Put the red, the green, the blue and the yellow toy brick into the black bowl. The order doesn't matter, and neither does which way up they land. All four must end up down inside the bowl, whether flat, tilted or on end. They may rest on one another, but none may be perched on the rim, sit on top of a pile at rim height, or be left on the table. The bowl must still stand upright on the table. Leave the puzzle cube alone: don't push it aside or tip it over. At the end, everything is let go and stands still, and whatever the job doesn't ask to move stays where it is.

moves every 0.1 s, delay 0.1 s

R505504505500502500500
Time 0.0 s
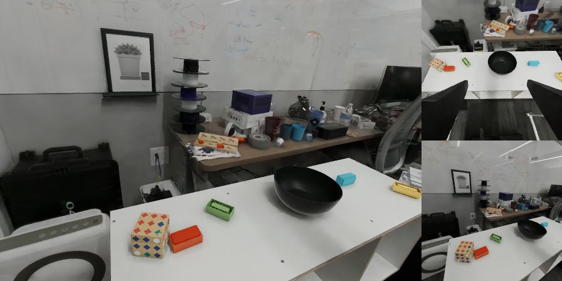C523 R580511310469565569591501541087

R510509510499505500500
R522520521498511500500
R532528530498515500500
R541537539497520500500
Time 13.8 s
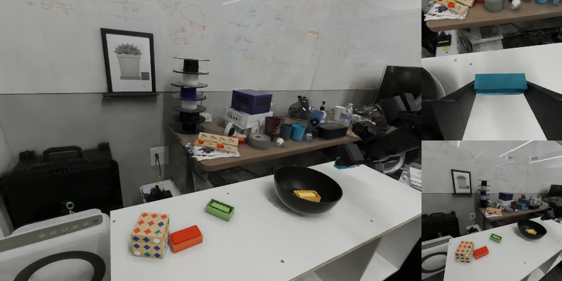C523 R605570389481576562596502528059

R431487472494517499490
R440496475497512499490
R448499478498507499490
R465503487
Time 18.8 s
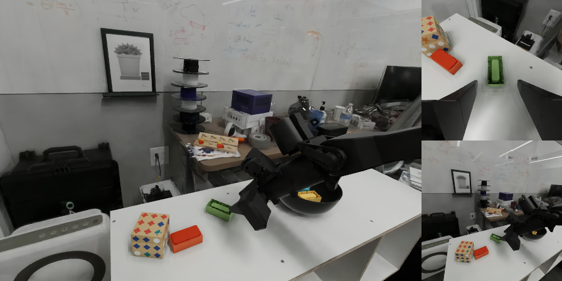C523 R519579347439572533547499588058

R486516506
R481521508
R483519509
R487516507
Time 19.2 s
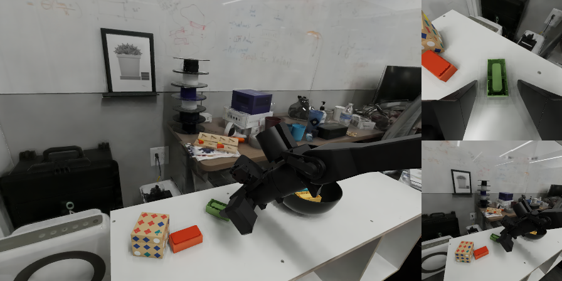C523 R514585350439572533547499588058

R492509505
R496506503
R497502502501499500460
R498501501500499500460
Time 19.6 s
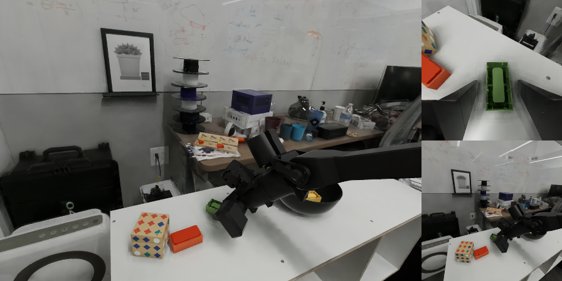C523 R511589351439572533547499588051

R500501500500500500460
R500500500500500500473
R500501500500500500474
R501501501500500500474
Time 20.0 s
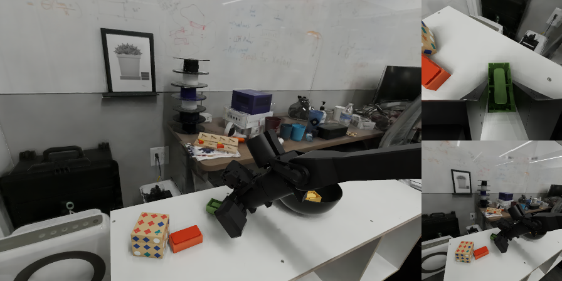C523 R510589352438572533546499589027

hold
hold
R501494500
R502487500
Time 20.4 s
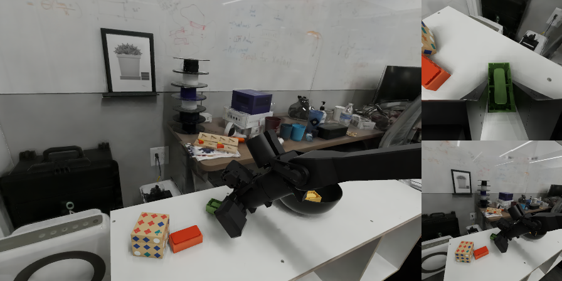C523 R510589352438572533546499589027

R507472501500501499490
R513458503499502499490
R531455507497505498490
R545458511496507497490
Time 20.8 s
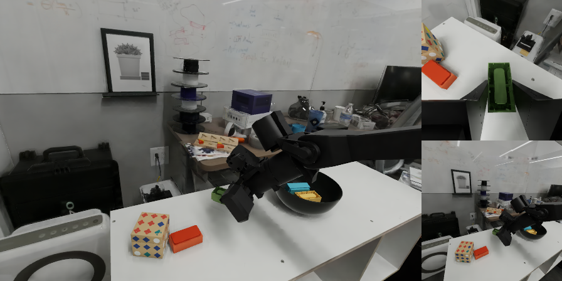C523 R515577352440573533548500588027

R558472514494509495490
R562481514493510495490
R564490514494511496490
R565495515494511496490
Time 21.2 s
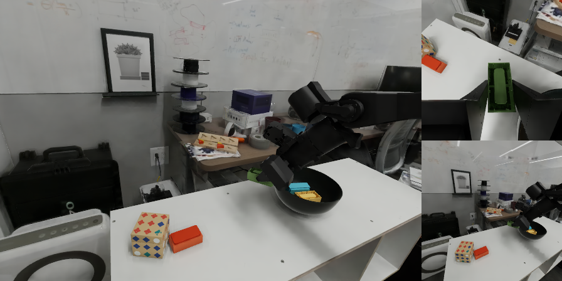C523 R538566357449579534559504580027

R555497513495510497490
R546499511496508498490
R528504507499505499490
R515506504500503500490
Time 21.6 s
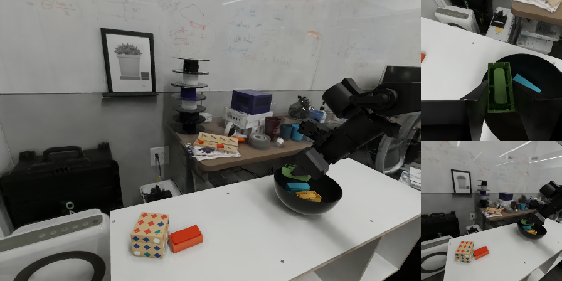C523 R559565362457583535570507572027

R504504501
R501501500
hold
hold
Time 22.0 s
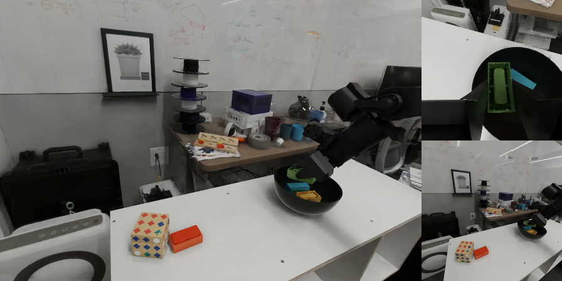C523 R561567362457583535571507570027

hold
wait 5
R500506500
R498511500501499501490
R499523501502497501490
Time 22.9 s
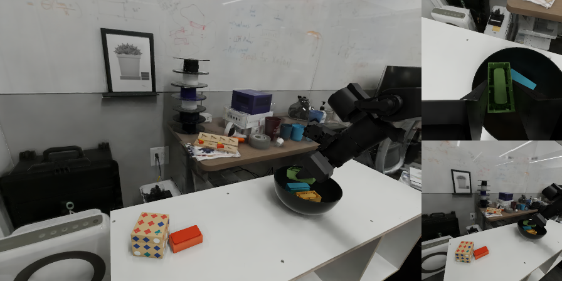C523 R561568362457583536571506570027

R500529501502496502490
R501529500501497501490
R500524500
R499515500
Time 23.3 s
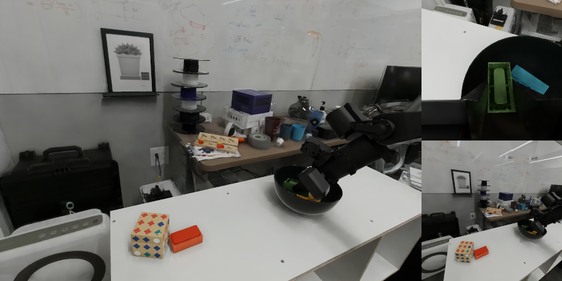C523 R561578362454581536568506573027

R499508500
R500505500500500500516
R500504500500500500516
R501503500500500500515
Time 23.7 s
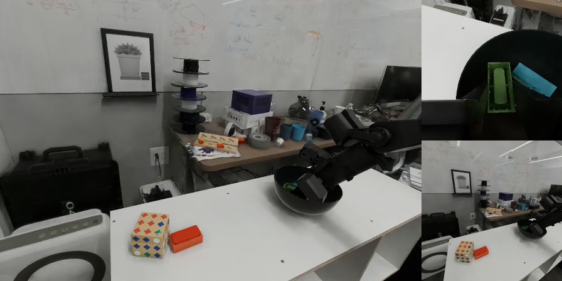C523 R561581362453581536568506574035

hold
hold
hold
hold
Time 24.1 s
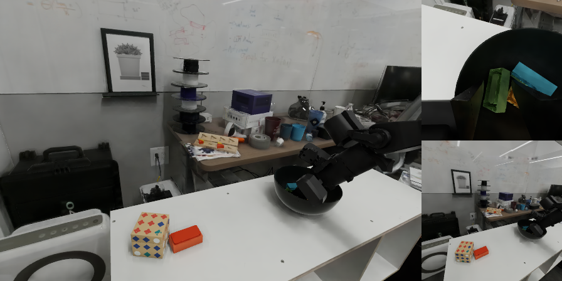C523 R561581362453581536568506573041

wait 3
R499492499
R498485498
R487470491500500499500
R478460484
R460465471501502497492
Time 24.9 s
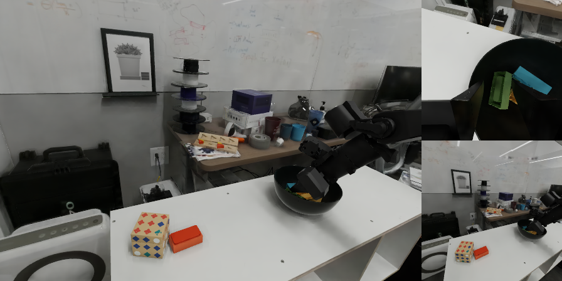C523 R558574360454581536567505574041

R448476463501504497492
R441492457502507497484
R441500457503508498489
R441506458505510499484
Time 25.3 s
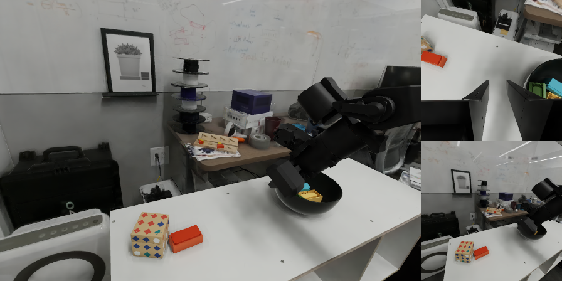C523 R537565346460582541572501570019

R441507459506510501494
R441509461506510503489
R440512462506508504500
R447514471505506504500
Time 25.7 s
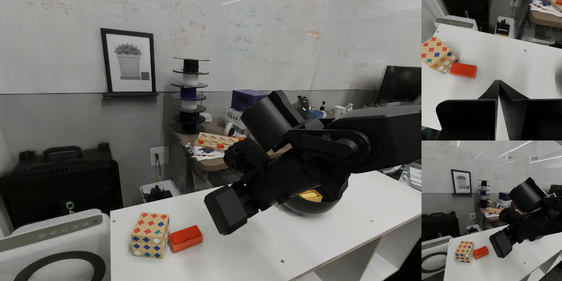C523 R512568330466578553580495560000

R452514478504503504500
R470514492502502502500
R483512500
R493505503
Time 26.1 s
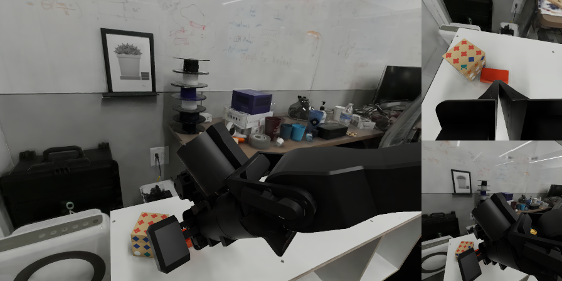C523 R496574324465574558583495556000

R498502501
hold
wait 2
R497506504
R494512510
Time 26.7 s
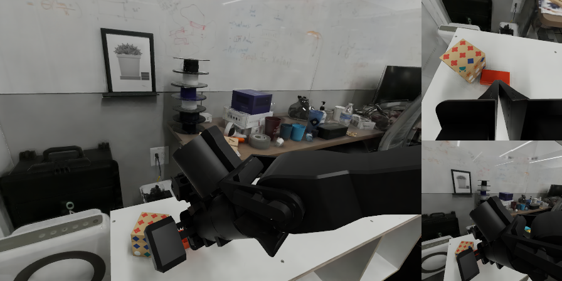C523 R495576325465574558583495556000

R491517513500501500500
R489519515
R492519510
R497517505
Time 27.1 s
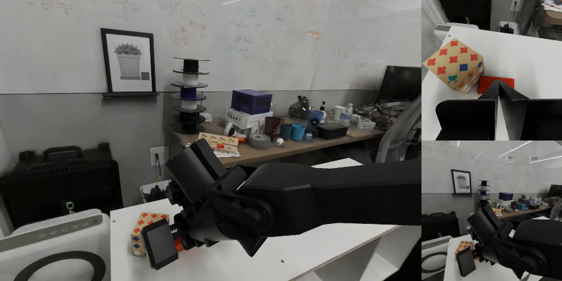C523 R492582330466574558584495554000

R499513501
R499509500
R502506500
R504504501
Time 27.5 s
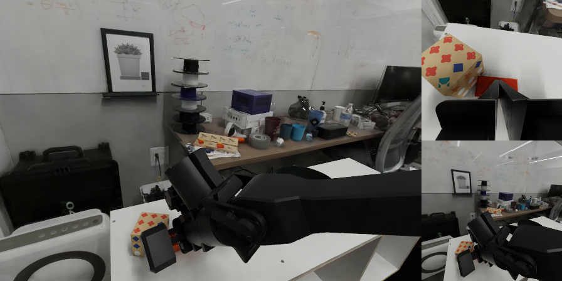C523 R491585331465573559584496554000

R509505502
R514506504
R519505506
R522506507
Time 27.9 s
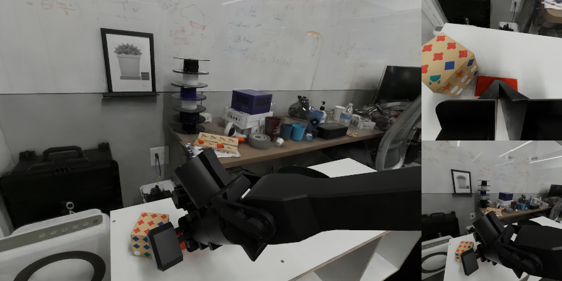C523 R495585332465573559584496555000

R517505505
R512505503
R507502500
R504497500
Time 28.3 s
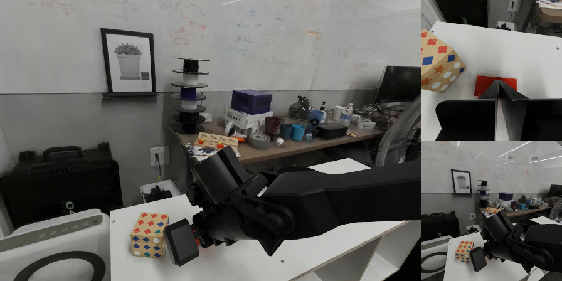C523 R500585334465573559584496554000

R504487496498502499500
R503477493498504500500
R506478486496507501540
R508484479495509501540
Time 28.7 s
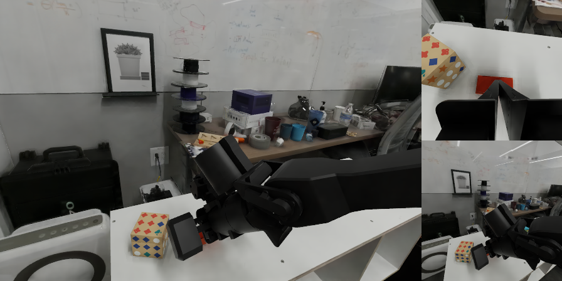C523 R502580332468575558586497551005

R508495479496505501540
R506501484499501500540
R503502492500499500538
R500500497500499500525
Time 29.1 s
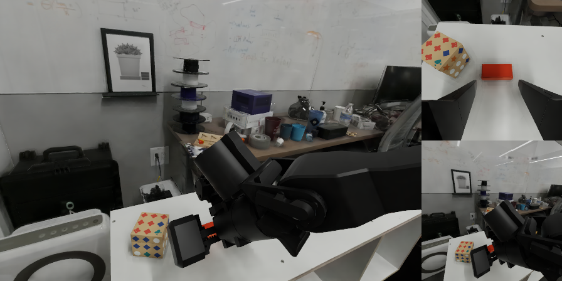C523 R505578325471577557589499546072

hold
hold
hold
hold
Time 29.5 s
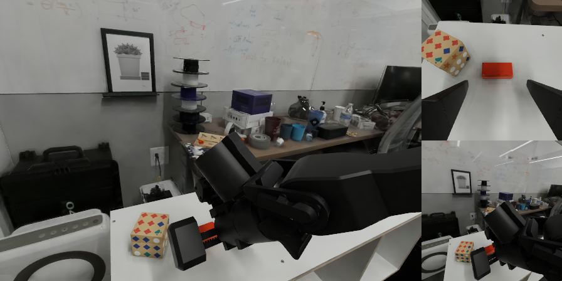C523 R505578324471577557589499546086

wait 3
R498504504
R498509508
R495518514
R492522518
R492522516
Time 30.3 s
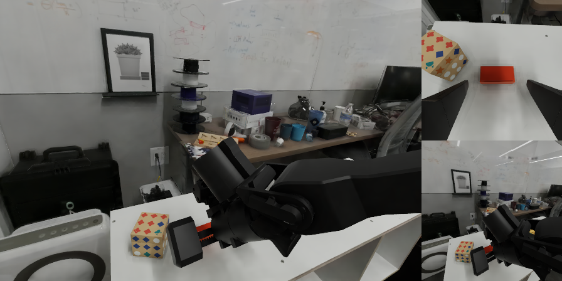C523 R503582328471577557589499547086

R494518512
R496512507
R497506504
R498503502500501500460
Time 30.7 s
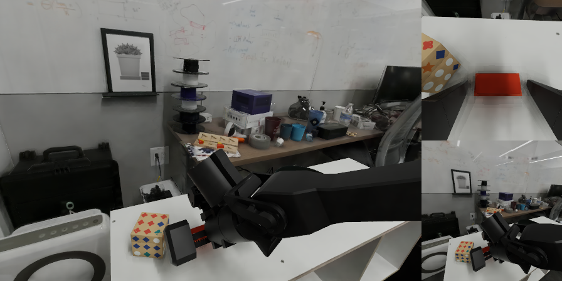C523 R501588333471577557589499546086

R500503501500501500460
R500502500500500500460
R501503499500500499460
R501502499500500499460
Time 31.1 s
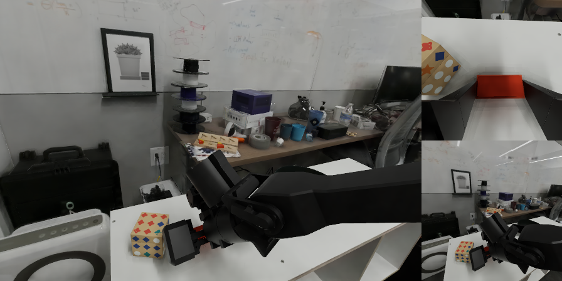C523 R501589333471576557589499546059

R501501500500500500460
R501502500
hold
hold
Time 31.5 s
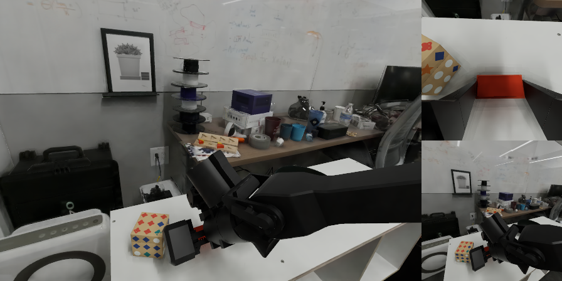C523 R501589333471576558589499546059

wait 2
R503493501
R505485502499501500490
R521472511499506500490
R535461518499509501490
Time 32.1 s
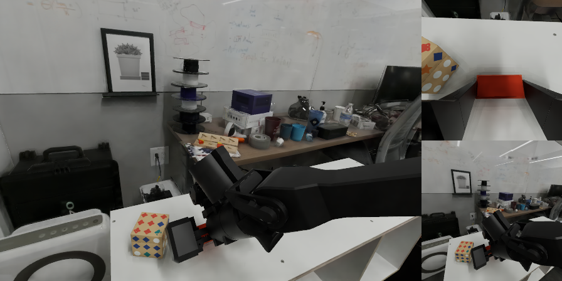C523 R503586334472577557589499545059

R552462527498515502490
R560468531497519503490
R565475532495522504490
R567478533495523504490
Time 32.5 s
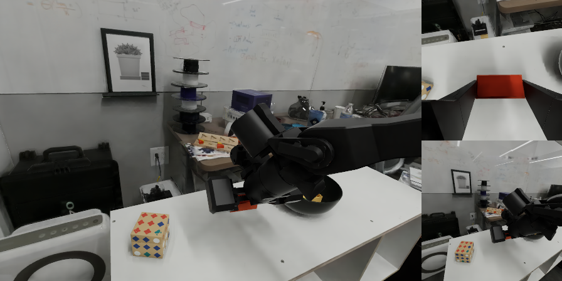C523 R524572344483579559597503524059

R567479534496524504490
R567481534496525504490
R568484534497525504490
R569487534498524503490
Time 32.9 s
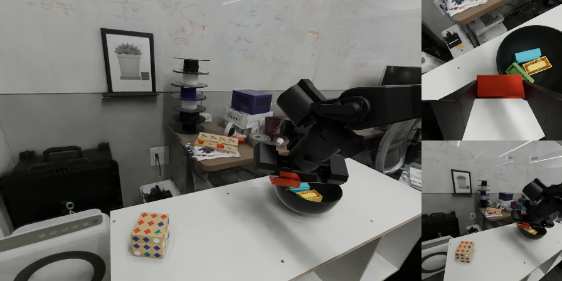C523 R551564357499582557599508490059

R561496531498520502490
R552503526499517502490
R530510516500510502490
R514514509500504501490
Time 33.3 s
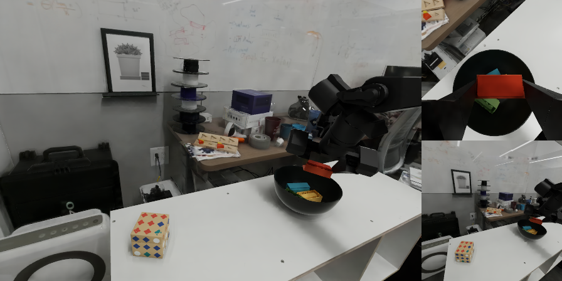C523 R576565369513583554592511462059

R502509503
R500503501
hold
R499498500
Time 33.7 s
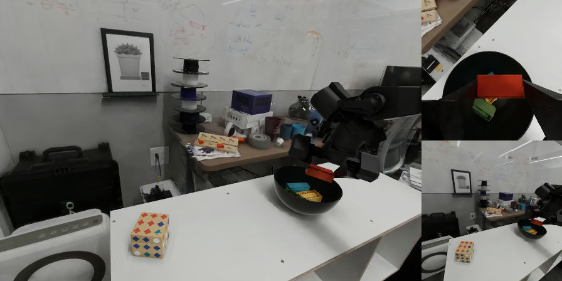C523 R576567369513584553592511462059

R500498501
R500498501
R499498501
hold
hold
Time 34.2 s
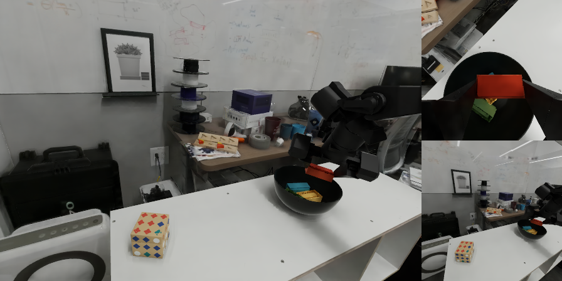C523 R576567369512583554592511462059

hold
R499506498499501500490
R499511497
R498520497497502502490
R500527498495504502490
R499525499496503502490
R500520500
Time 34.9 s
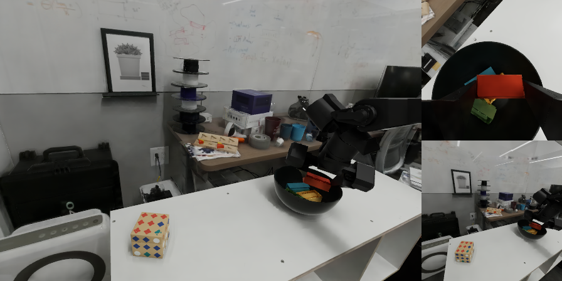C523 R576575368513586550590511458059

R499513500
R500508500
R500503500500500500516
R500501500500500500516
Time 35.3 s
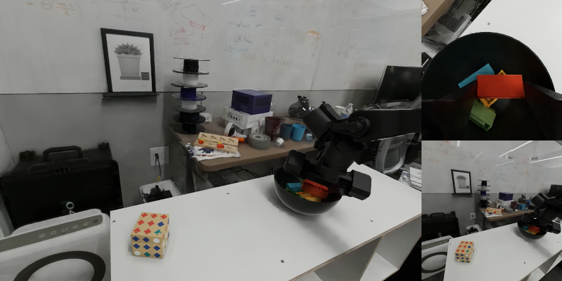C523 R576580368513586549590511457059

R500501500500500500515
hold
hold
hold
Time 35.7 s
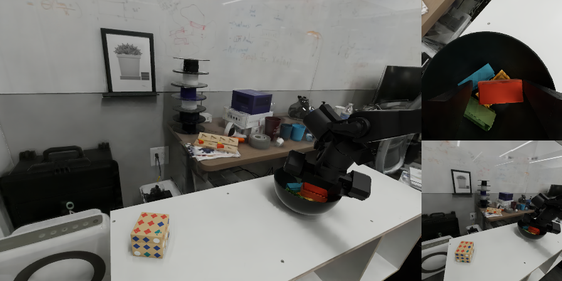C523 R576580368512586549590511457073

hold
R500495499
R500489499
R500473496
R500461493500498500500
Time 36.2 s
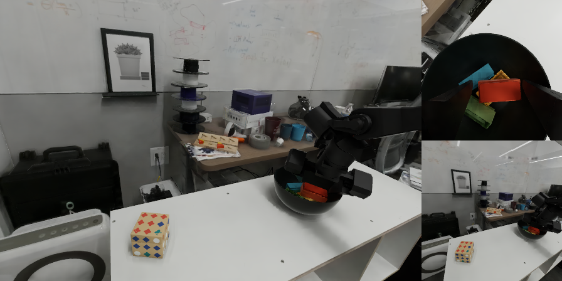C523 R576577368513586549590511457073

R499455483498493501510
R498456475497490501510
R499466470498490501508
R499476468498491501500
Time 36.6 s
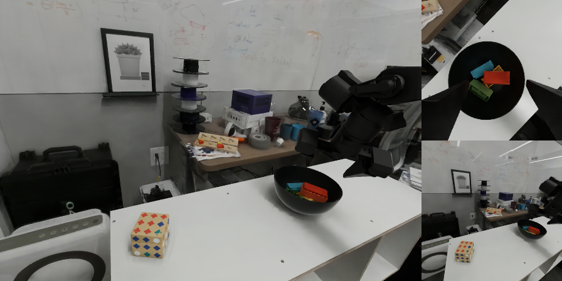C523 R575560361507588547593511466084

R499487475499494501500
R499493484
R500497493
R500499498
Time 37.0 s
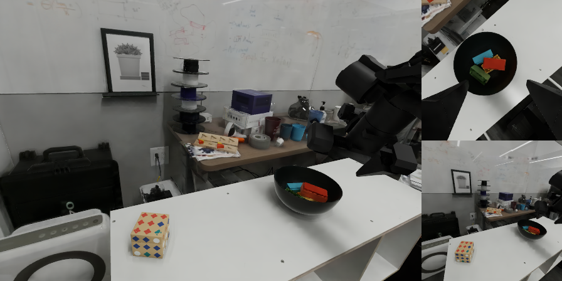C523 R575555352503588546595511472085

hold
hold
hold
hold
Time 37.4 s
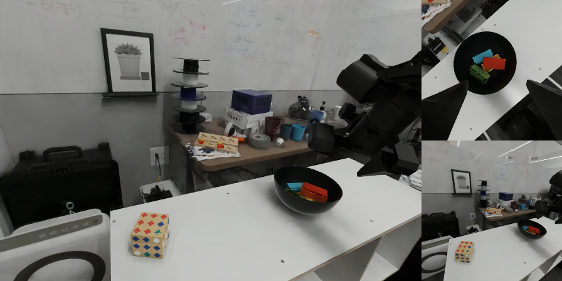C523 R575555352503588547595511472085

hold
hold
hold
hold
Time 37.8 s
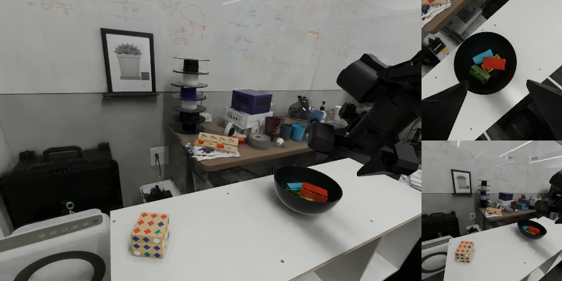C523 R575555352503588547595512472085

hold
hold
hold
hold
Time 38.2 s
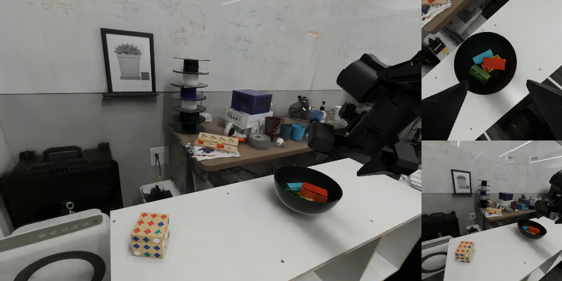C523 R575555352503588547595512472085

done
